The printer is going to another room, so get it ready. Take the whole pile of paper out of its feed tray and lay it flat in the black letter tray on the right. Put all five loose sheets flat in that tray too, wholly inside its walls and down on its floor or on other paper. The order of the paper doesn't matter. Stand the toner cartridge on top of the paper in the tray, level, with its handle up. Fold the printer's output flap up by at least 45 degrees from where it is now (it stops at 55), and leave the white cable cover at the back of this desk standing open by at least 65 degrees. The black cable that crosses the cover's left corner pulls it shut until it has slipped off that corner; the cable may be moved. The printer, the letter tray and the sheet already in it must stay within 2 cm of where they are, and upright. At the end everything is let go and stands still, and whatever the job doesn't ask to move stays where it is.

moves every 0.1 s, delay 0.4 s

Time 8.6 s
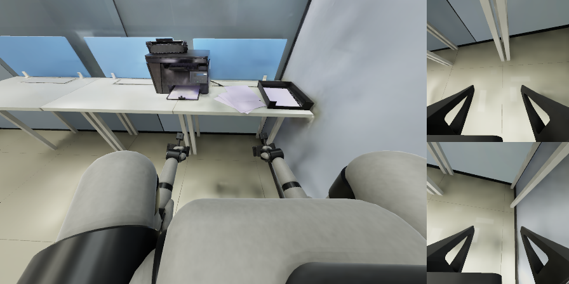C546 R579651384511565575598480503089e571600266 L439651383485565575597523500089e451600265

R500479500e500478500 L500478500e500478500
R500478500e500478500 L500477500e500478500
R500478500e500478500 L500477500e500478500
R500479500e500478500 L500477501e500477500
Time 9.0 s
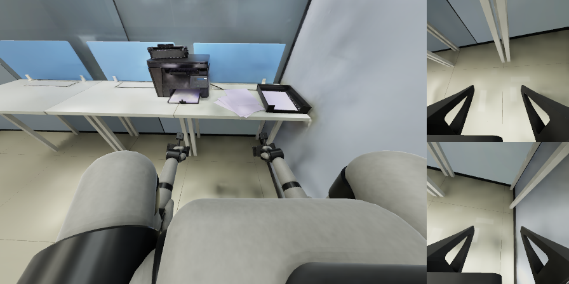C546 R579656385510565575598480504089e572605267 L440656383484565575597523501089e453605265

R500478500e500478500 L500477501e500477500
R500478499e500478500 L500477500e500477500
R500480499e500479500 L500479500e500479500
R500487500e500486500 L500486500e500486500
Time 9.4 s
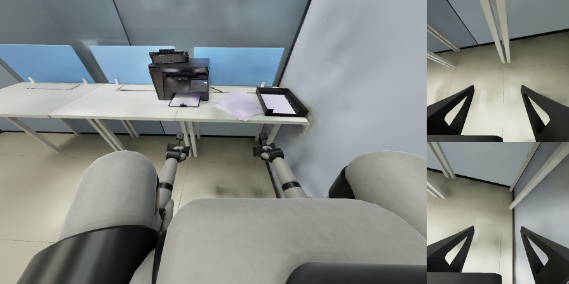C545 R582654390511565575598480503089e573602272 L442653389485565575597523500089e454603271

R500493500e500493500 L500493500e500493500
R500497500e500497500 L501497500e500497500
Re500498500 Le500498500
Re500499500 Le500499500
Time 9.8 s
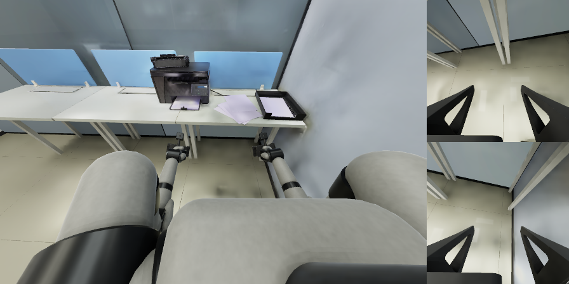C546 R582654386511565575598480503089e574603268 L443654385485565575597523500089e455603267

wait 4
R504478500502502502460 L491481497502505497460
R508456501504505503460 L482463494504510494460
R511445502506506503460 L469455492505511495460
R511447500506506503460 L471459490504511496460
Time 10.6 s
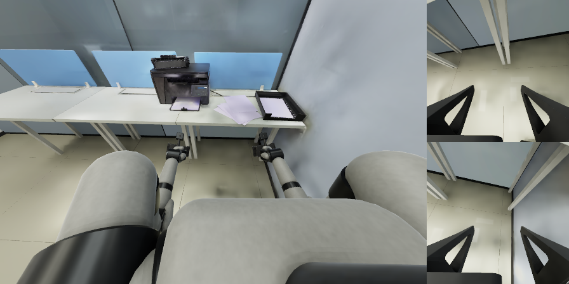C546 R582655386511565575598480503089e574603268 L443654385485565575597523500089e454603267

R510452498505506504462 L479463488503512495461
R510453498504506504479e489502502 L478461488504511494477
R509449500505506504500e486500506 L476459490504511495500
R506448501506505505500 L479459491504512495500
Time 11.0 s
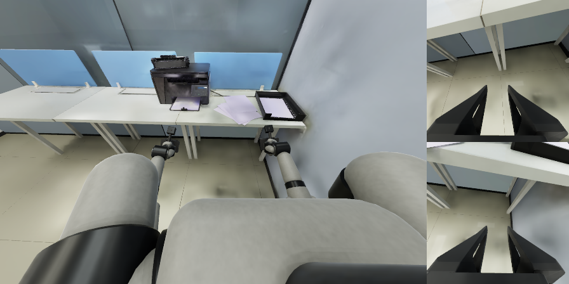C546 R585637387513561578599485496030e574604266 L437638385500559581598515488031e445601262

R507447501506505505500 L480457491505512494500
R508444503506505504500 L478456492506512494500
R508443503506505504500 L479458492505512495500
R509443503506506504500 L477460491504511495500
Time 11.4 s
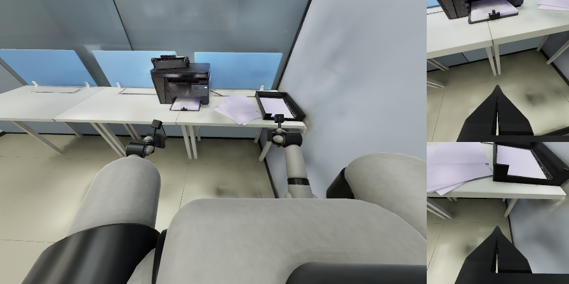C546 R590618385517557581599490486000e571604268 L428622381519554582596507474000e435597256

R505464502504504502500e490493515 L485476495502507497500
R500485502 L494491499
R498501500
R499503500
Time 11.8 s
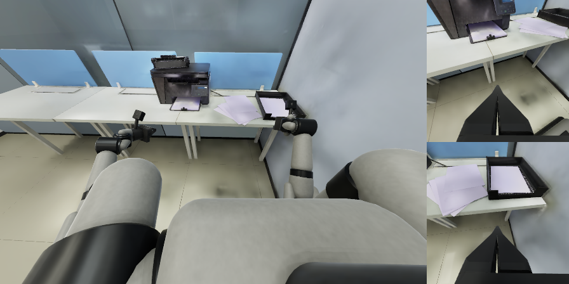C546 R593597385519552583598498479000e569602273 L420605377538545581591500458000e428592254

R499502500
R499502500
R499502500
hold
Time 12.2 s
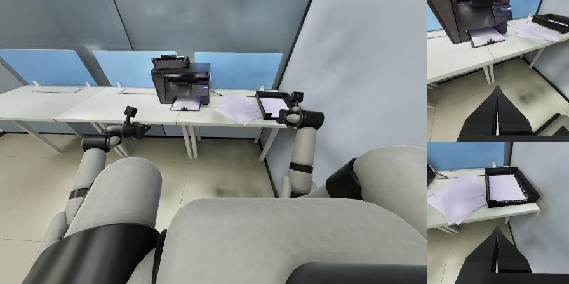C546 R594590386521549585597499476000e567601277 L417601377540543581589501455000e425589254

hold
hold
hold
B505501500
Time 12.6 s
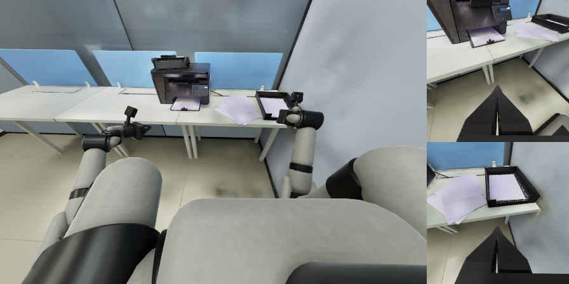C546 R594590386521549585597500476000e567601277 L417601377541543580589500454000e425589254

B509503500
B514504499
B517506499
B518506499
B518506499
B518506500
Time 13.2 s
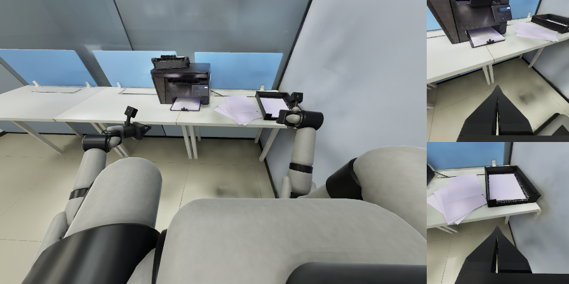C546 R594591386521549584597500476000e566601277 L417601377541543580589500454000e425589255

B517506500
B517506499
B518506499
B518506499
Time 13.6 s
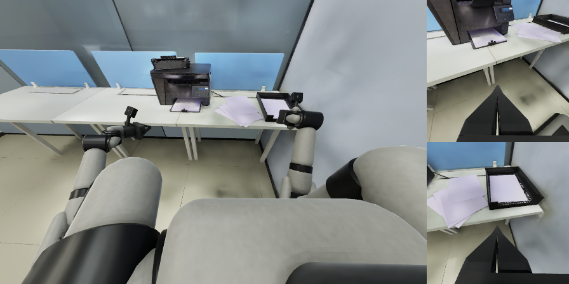C546 R593591385522549584597500475000e565601276 L416601377542543580588500453000e423589254

B518506499
B518507499
B518507499
B518507499
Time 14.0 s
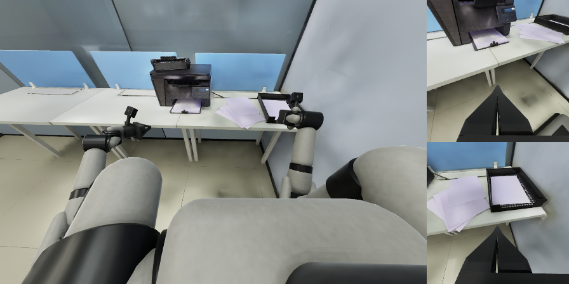C546 R589589389520549585597500477000e562599279 L412599378540543581589500455000e421587255

B518506500
B518506500
B518506499
B517506499
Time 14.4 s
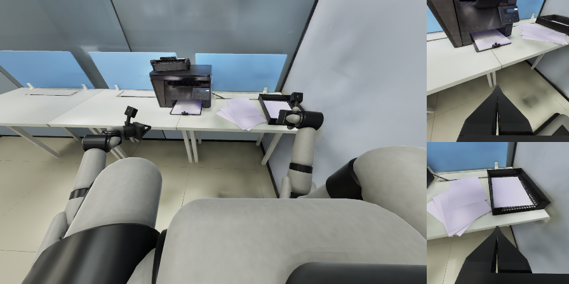C545 R595590386520549585597500477000e568601277 L417601375541543580589500455000e427589253

B518506499
B517506499
B518506499
B518506499
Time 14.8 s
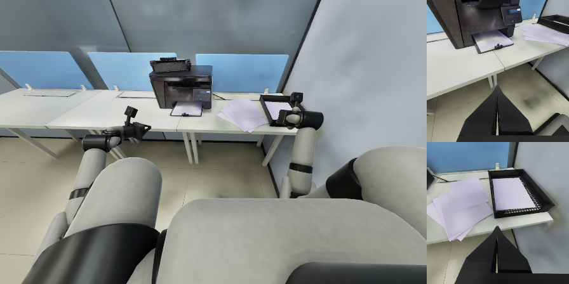C545 R591588388519549585598500478000e566598278 L414598375540543581590500456000e425587252

B518506500
B518506500
B518506499
B518506499
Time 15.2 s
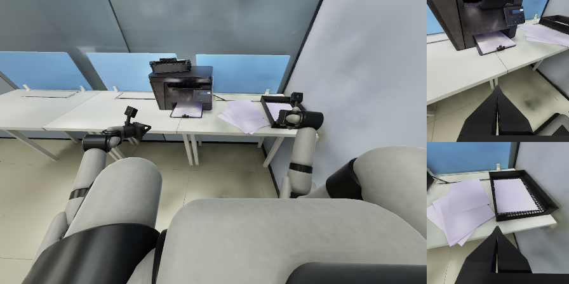C546 R594592388520549585597500477000e567603279 L416603377541543580589500455000e426591254

B518506499
B518507499
B517507500
B517507500
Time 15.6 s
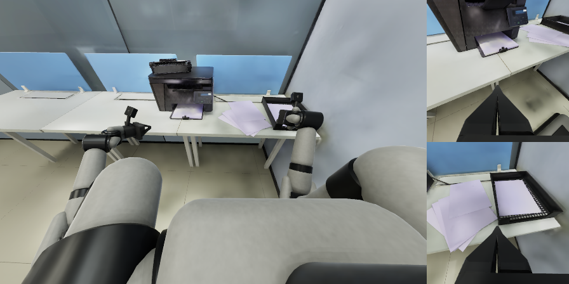C545 R595590387521549584597500476000e567600278 L417600377541543580589500454000e426588255

B518506499
B518506499
B518506499
B518506499
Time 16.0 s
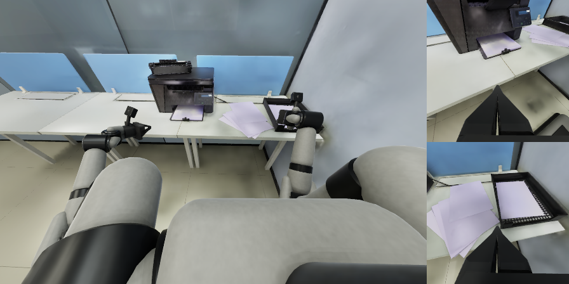C546 R595591387520549584597500477000e568601277 L418601376541543580589500455000e427590254

B518506499
B518506500
B518506500
B518506499
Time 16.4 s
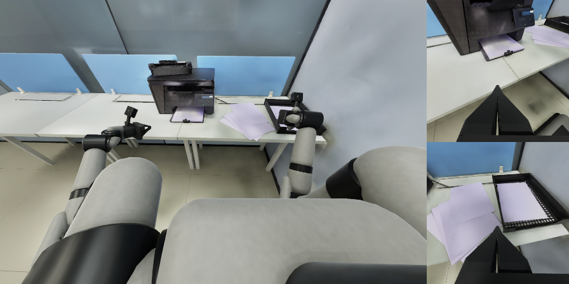C545 R595589388521549584597500476000e567599279 L417599379542543580589500454000e425587256

B518506499
B518506499
B517506499
B517507500
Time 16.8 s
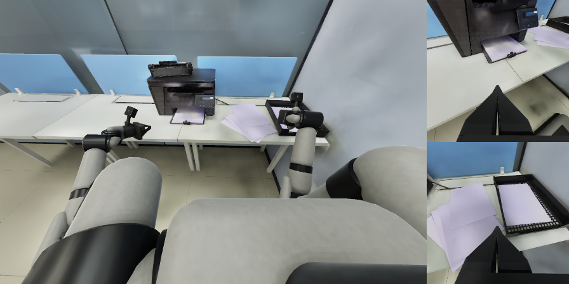C545 R595594385520549585597500477000e568604276 L418604374541543580589500455000e427593252

B517507500
B518507499
B518506499
B518506499
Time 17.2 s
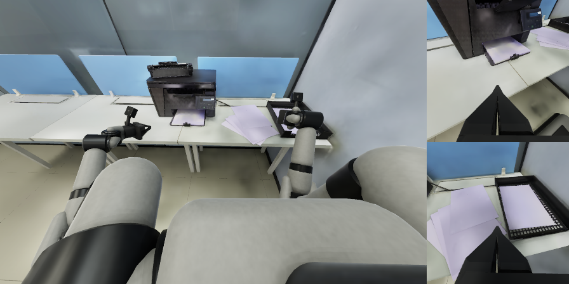C546 R593592388520549585597500477000e566602278 L416602376540543581589500455000e425590254

B518506499
B518506499
B518506499
B518506500
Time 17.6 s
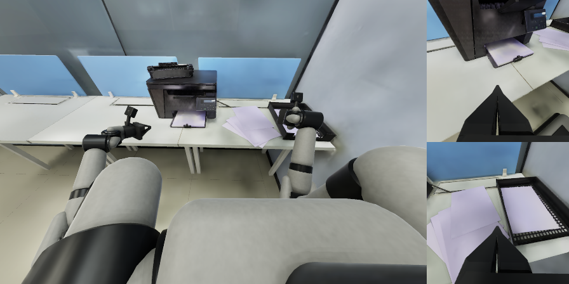C545 R592591391520549585597500477000e566601282 L415601380541543580589500455000e424590258

B518506500
B518506499
B518506499
B518506499
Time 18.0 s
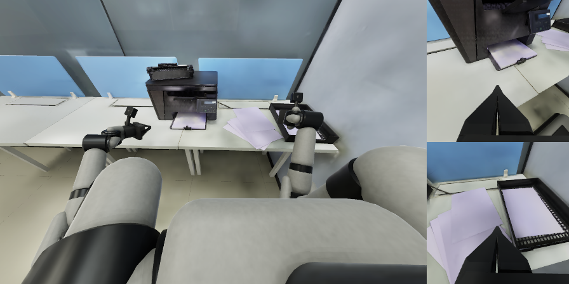C546 R594590389520549584597500477000e567600280 L417600379541543580589500455000e426589256

B518506499
B518506499
B517507500
B513505500
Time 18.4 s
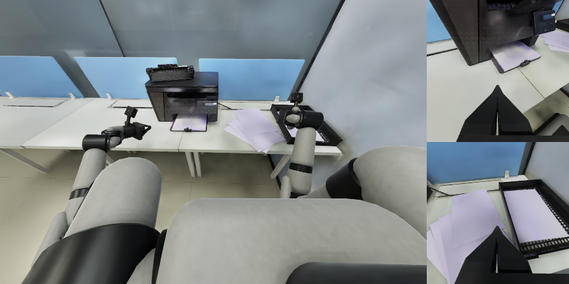C546 R594592388521549584597500476000e567602279 L417602379541543580589500454000e426591256

B508504500
hold
hold
hold
